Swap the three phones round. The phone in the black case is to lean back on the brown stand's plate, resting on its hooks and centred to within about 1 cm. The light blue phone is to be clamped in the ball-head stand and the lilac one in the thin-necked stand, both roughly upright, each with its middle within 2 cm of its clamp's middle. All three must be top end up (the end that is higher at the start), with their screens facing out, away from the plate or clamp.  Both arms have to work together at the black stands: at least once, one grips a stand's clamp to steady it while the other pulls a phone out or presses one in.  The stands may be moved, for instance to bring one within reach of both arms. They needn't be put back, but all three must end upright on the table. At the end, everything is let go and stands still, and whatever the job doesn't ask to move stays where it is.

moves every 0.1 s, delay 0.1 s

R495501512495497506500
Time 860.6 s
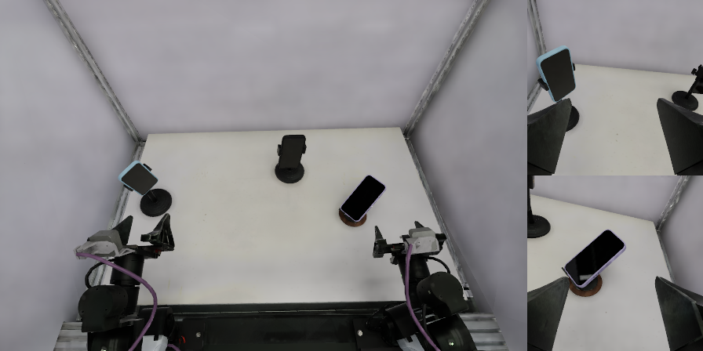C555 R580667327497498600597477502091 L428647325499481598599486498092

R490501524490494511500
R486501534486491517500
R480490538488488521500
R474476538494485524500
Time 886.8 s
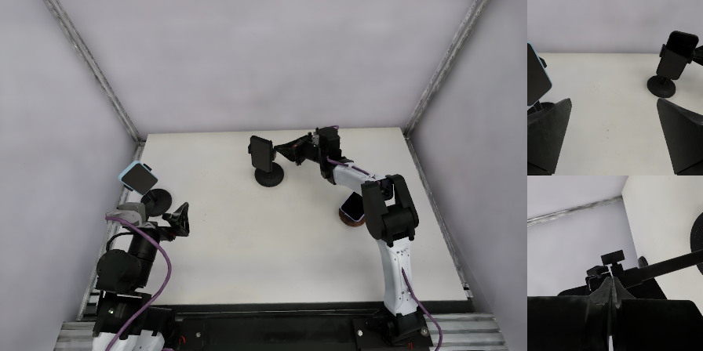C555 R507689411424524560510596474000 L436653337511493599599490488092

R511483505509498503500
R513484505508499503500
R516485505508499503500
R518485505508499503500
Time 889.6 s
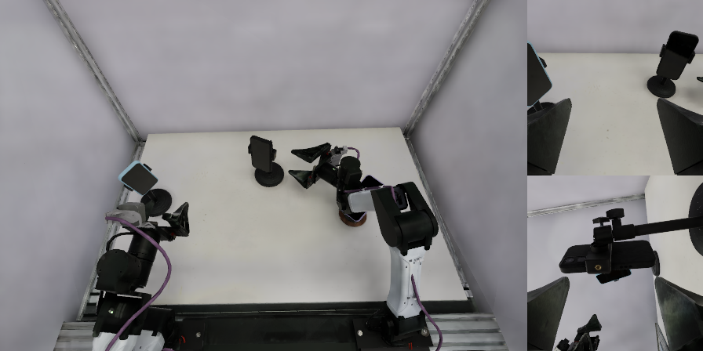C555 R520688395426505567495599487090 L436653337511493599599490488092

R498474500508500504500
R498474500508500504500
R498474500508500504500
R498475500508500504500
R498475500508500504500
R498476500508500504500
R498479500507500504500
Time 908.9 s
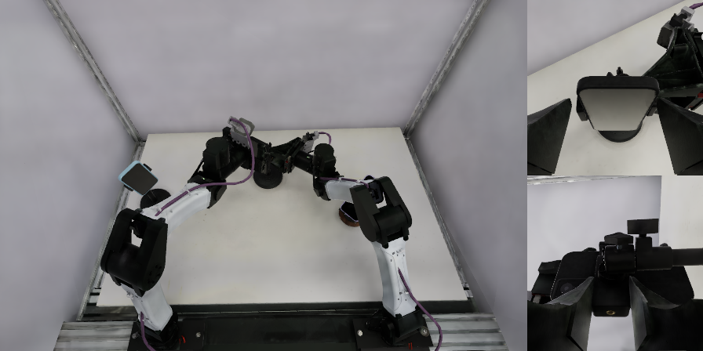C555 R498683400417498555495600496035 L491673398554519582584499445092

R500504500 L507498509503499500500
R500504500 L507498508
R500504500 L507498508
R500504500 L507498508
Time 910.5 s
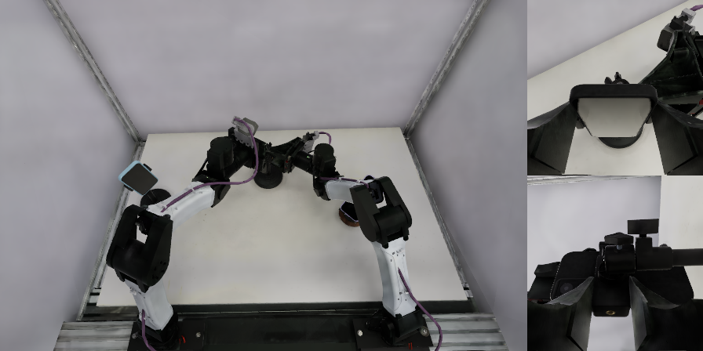C555 R498683401417498556495600496035 L493673399554517582584501445076

R500503500 L500497502501499499460
R500503500 L500488502504500498490
R500503500 L501479503506501498490
R500503500 L502468504509501496490
R500503500 L502456504511501495490
R500503500 L502432503511501495490
R500503500 L502409502511501495490
R500503500 L502410502512501495490
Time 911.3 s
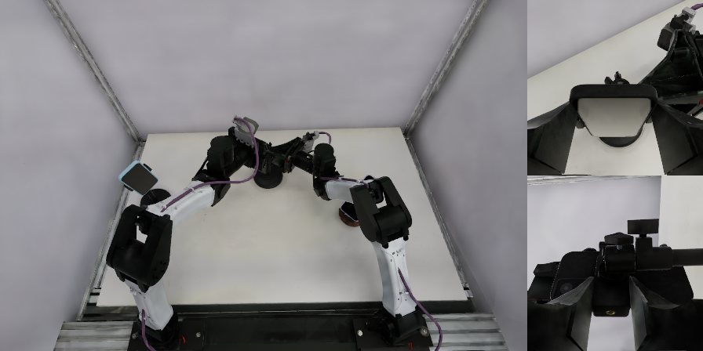C555 R498683401417498556495600496035 L493673399554520582584501445076

R500503500 L502412501515501493490
R500503499 L501416500518500490490
R500503499 L501418500519500489490
R500503499 L501418500519501489490
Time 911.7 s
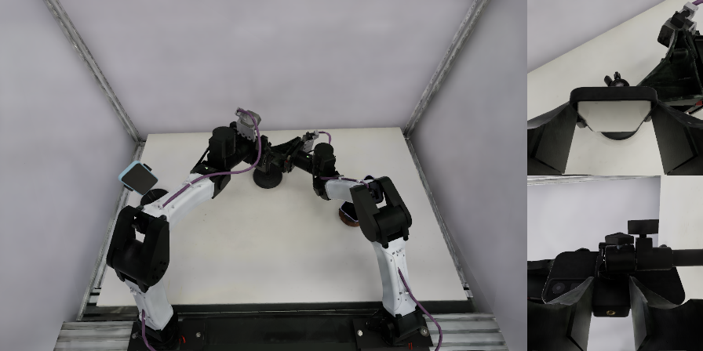C555 R498683401417499556496600496035 L493671400553527581583501445076

R500503499 L501418500519501489490
R500503499 L501418500519501489490
R500503499 L501419500520501489490
R501503499 L501419500520501489490
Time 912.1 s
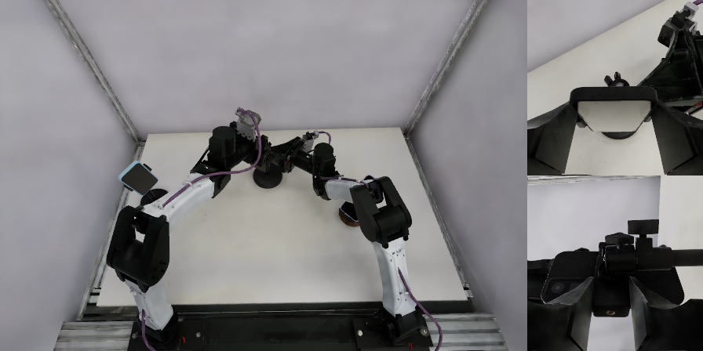C555 R498683401417499556496600497035 L493671400553527581584501445076

R500503499 L501419500520501489490
R500503499 L501419500520501489490
R501503499 L501419500520501489490
R501503499 L501419500520501489490
R501503499 L501420500520501489490
R501503499 L501422500519501489490
R500503498 L500427500518501490490
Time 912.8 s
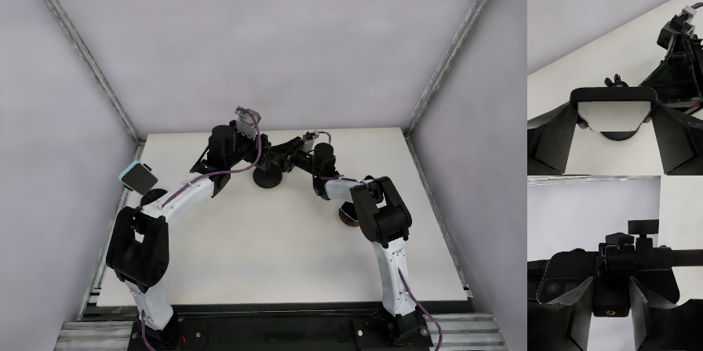C555 R498683401417499556496600497035 L493669400553526581584501445076

R500503499 L501408500518500490490
R500503499 L501411501518500490490
R500503499 L501415500518501490490
R500505498 L500426499518500490490
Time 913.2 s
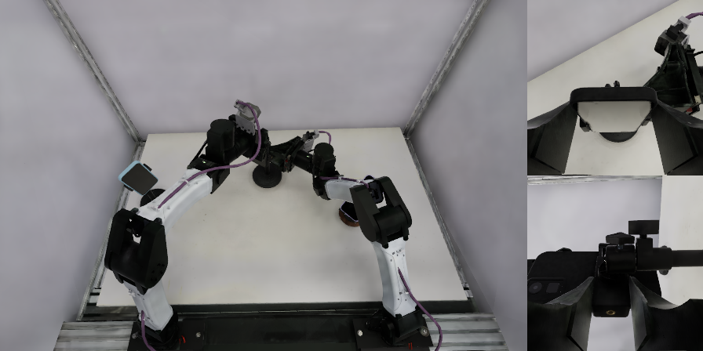C555 R498683401417498556496600497035 L493664400553526581583501445076

R500504498 L500411498517500490490
R501504498 L500412499517500490490
R501503498 L500417498517500491490
R501505498 L500406497517500490490
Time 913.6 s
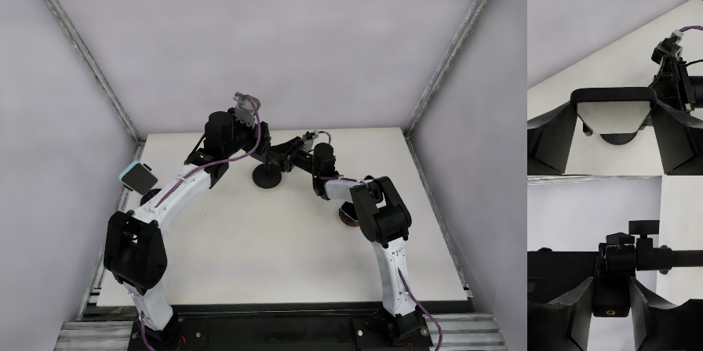C555 R498683401417498556495600497035 L494656401553525581583501445076

R501504498 L500413497517500491490
R501504499 L500419497516501491490
R501504498 L499418496515501493490
R502503499 L494457498507499498490
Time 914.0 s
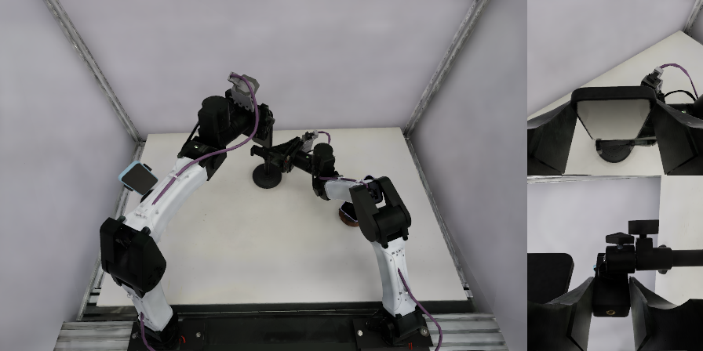C555 R497683401417498555496600497035 L496628399557504582582503443076

R502503499 L495501503497499503490
R502503499 L497541507489499507490
R502503499 L499558510485499508490
R502503499 L499558511485499508490
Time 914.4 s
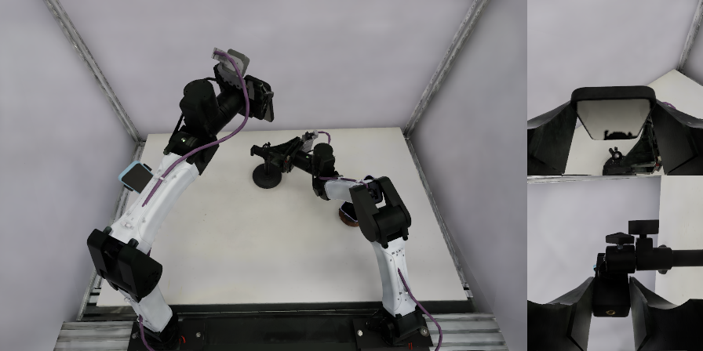C555 R497683401417498555496600498035 L495614397556493582583505444076

R502503499 L499556511486499508490
R502503499 L500556511486499508490
R502503499 L500555511487499508490
R502503499 L499554511487498507490
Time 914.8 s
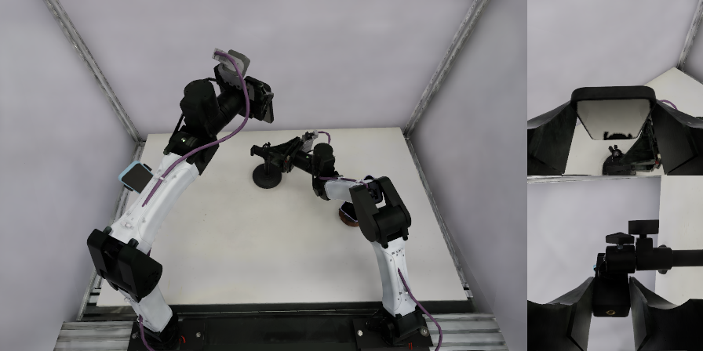C555 R497683401417498555496600498035 L495614397556494582583505444076

R502503499 L499554511487499507490
R502503499 L500554511487499507490
R501503499 L500554511487499507490
R501502499 L500554511487499507490
R501503499 L500554511487499507490
R501503499 L500554511487499507490
R501503499 L500553511487499507490
R501503499 L500549510488499507490
R501503499 L501537507491499505490
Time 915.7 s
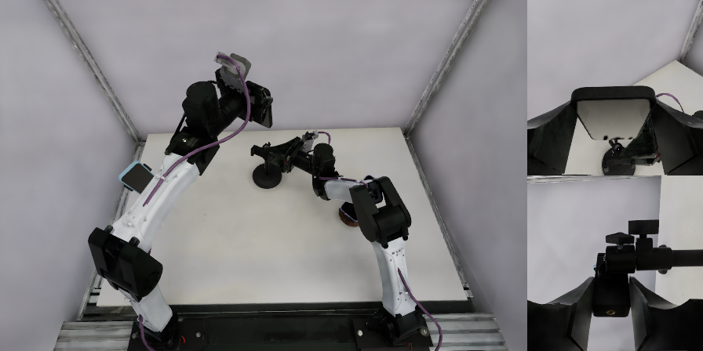C555 R497683401417498556496600497035 L495620398556500583583504444076

R502503499 L501522503495500503490
R501503499 L500512502
R501503499 L500509502
R501503499 L500509502
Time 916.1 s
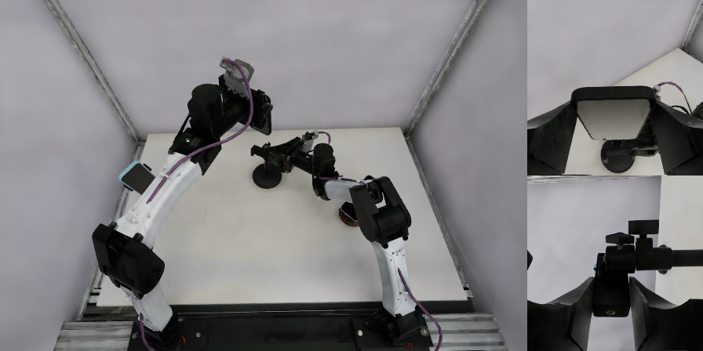C555 R497683401417498555496600498035 L495626399556506583583503444076

R501503500 L500509502
R501503500 L500509502
R501503500 L500509502
R501493499 L492508489
R502483499 L484508477498499501490
R501480499 L481502472
R501469499 L483486468496494497490
R501458498 L488474468494490494490
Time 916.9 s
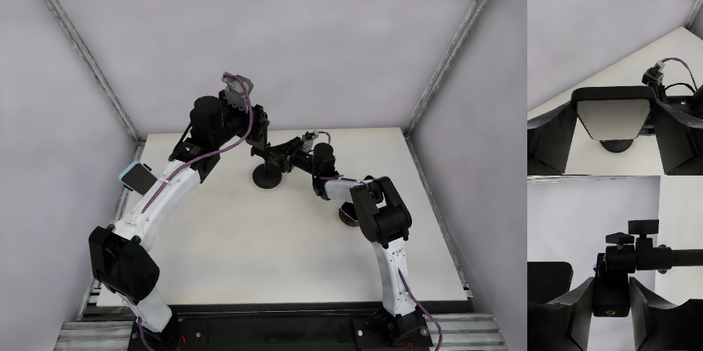C555 R497683400417499555497600497035 L492637396555516582583501444076

R500449500 L493483469488486493490
R499439502500500503490 L498498470482484493490
R492439508503501505490 L501509472478484493490
R486440514505501506490 L498511475477482492490
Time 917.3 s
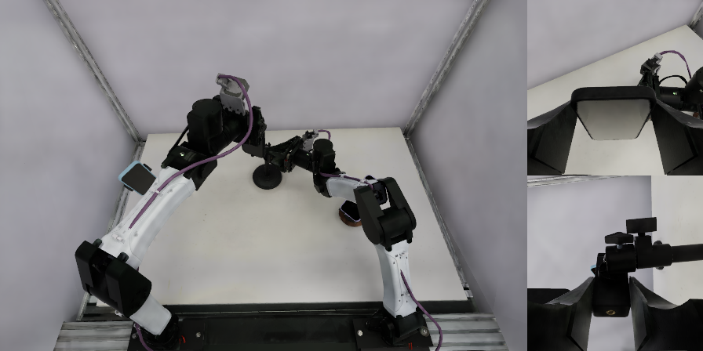C555 R497682400417507555502599490035 L490636388546523586589494454076

R481441517508501507490 L496510476478481492490
R476442519510501507490 L496512477478480492490
R474446521512501508490 L498518477477480492490
R475449521513502508490 L500524478476480493490
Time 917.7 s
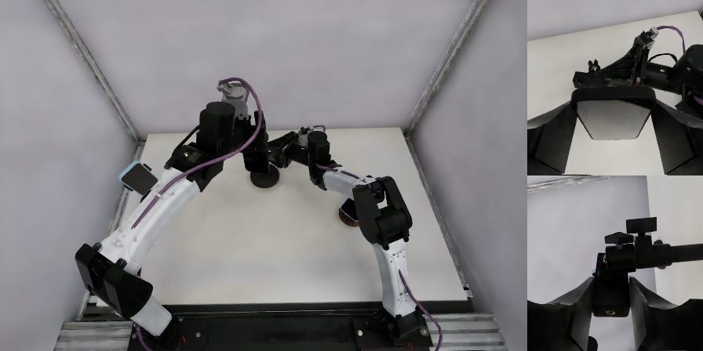C555 R493682404416512553504599484035 L490641382534539585594481471076

R483458518513503508490 L500531479475480493490
R490466515513504508490 L500535478474480494490
R495473511512504508490 L499536477474480494490
R497479511511504508490 L500534476475480494490
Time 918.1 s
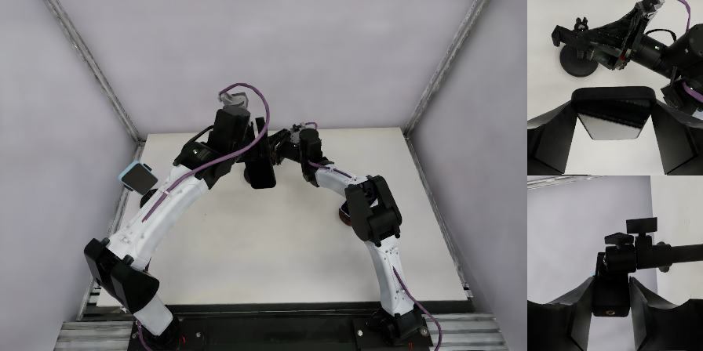C555 R488682406415510551503599486035 L491651376524556579596472492076

R498483511510504507490 L500533475475480494490
R499488510509505506490 L500534474475480495490
R499493510507505505490 L500535473475480495490
R500497510505505505490 L501537473475480495490
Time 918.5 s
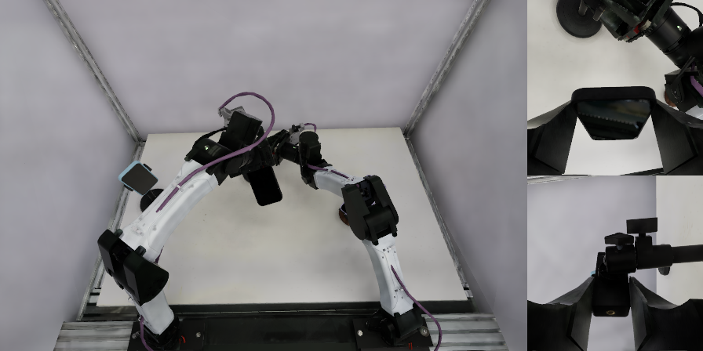C555 R487683406414505551500600491035 L491662371515572567593467514076

R500496509504505504490 L501538472474481495490
R500496509503505504490 L503538471474481495490
R501496509503505503490 L504537470474482494490
R501496509502505502490 L504537469473482494490
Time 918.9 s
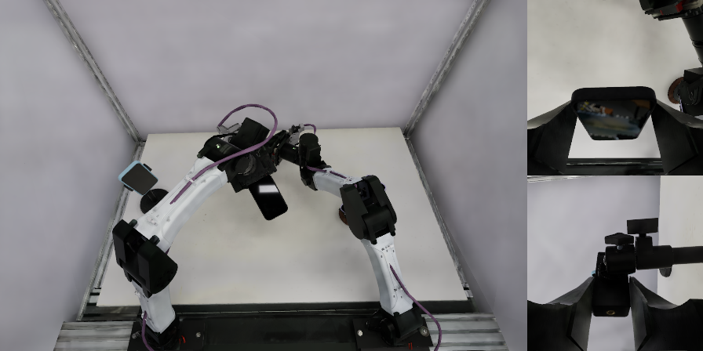C555 R487683407414502551498600493035 L491674366508585552588469537076

R501496509502505502490 L503538468473482494490
R501496509502505502490 L503542467472482495490
R501496509502505502490 L501545465470481496490
R501496509502505502490 L499548464469481497490
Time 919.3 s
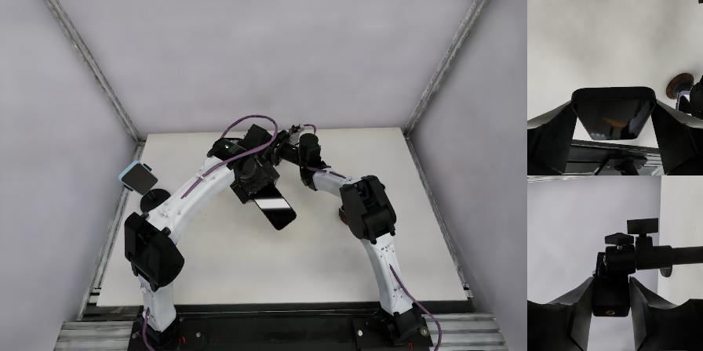C555 R487683407414501551498600493035 L494683361509593536579471554076

R501496509502505502490 L497536470475485499490
R501496509502505502490 L496532470476486499490
R501496509502505502490 L497527471478488499490
R501496509502505502490 L496527471477488499490
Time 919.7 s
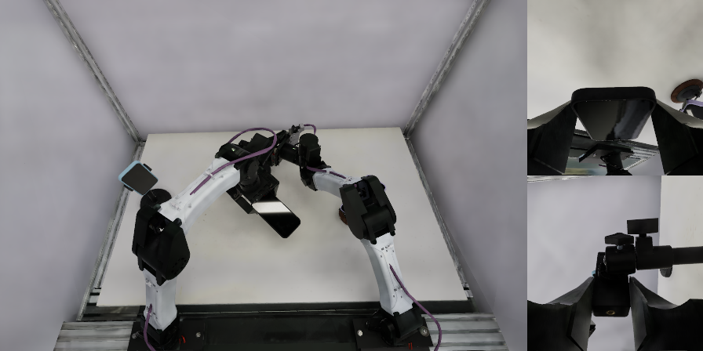C555 R487683407414501551498600493035 L495693356509597520570479568076

R501496509502505502490 L495524473480490500490
R501496508502505502490 L496522474481491501490
R501496509502505502490 L496518474482492501490
R501496509502505502490 L497516476483493501490
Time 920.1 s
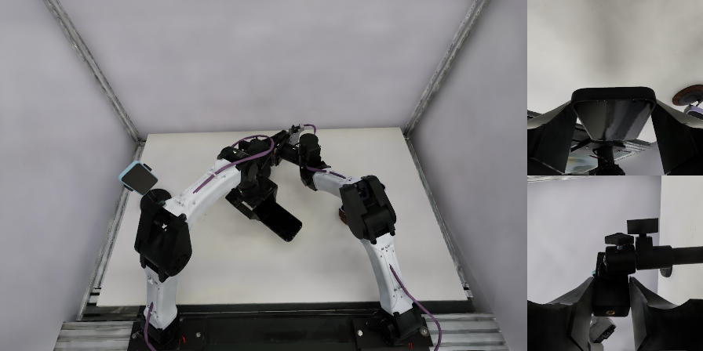C555 R487683407414501551497600494035 L496699354511599510563485576076

R501496509502505502490 L495517475483493501490
R501496509502505502490 L494517475483494502490
R501496508502505502490 L494516475484494501490
R501496508502505502490 L496514477484494501490
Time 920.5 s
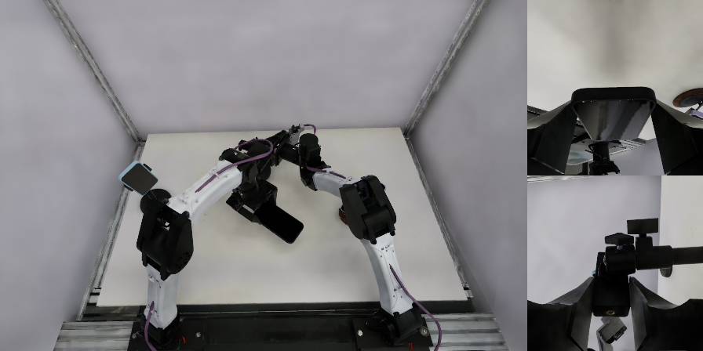C555 R487683407414501551497600494035 L496702352512599505561489579076

R501496509502505502490 L496512477485495501490
R501496509502505502490 L496509480487495501490
R501496509502505502490 L496507480489496502490
R501496509502505502490 L495505481489497502490
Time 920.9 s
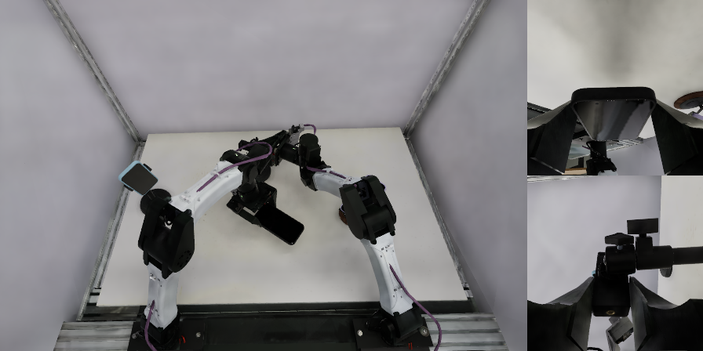C555 R487683407414501551497600494035 L496704351513599501558492581076

R501496509502505502490 L496504482490498502490
R501496509502505502490 L496504483490498502490
R501496509502505502490 L496504483490498502490
R501496508502505502490 L496504483490498502490
R501496508502505502490 L496503483490498502490
R501496508502505502490 L496503483491498502490
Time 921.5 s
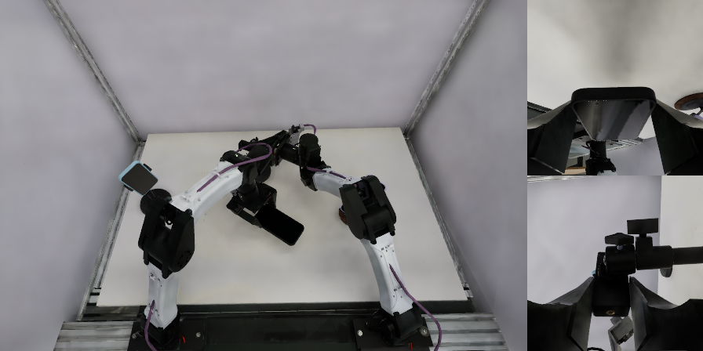C555 R487683407414501551497600494035 L496704350513599500558493581076

R501496509502505502490 L495502483491498502490
R501496509502505502490 L495502484492498502490
R501496508502505501490 L495501484492498502490
R501496508502505501490 L495502484492499502490
